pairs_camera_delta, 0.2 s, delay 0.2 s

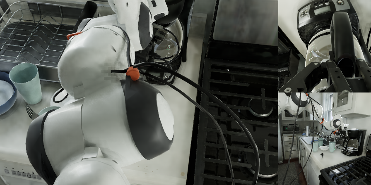R 35 -168 1110, 25 23 94, -88 -36 32, 29. Camera 906, -2 -64 -77

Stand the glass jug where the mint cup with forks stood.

position x=-10 y=+60 z=-58 rotation rx=-0.4 ry=-2.5 rz=-2.7 grip=-29
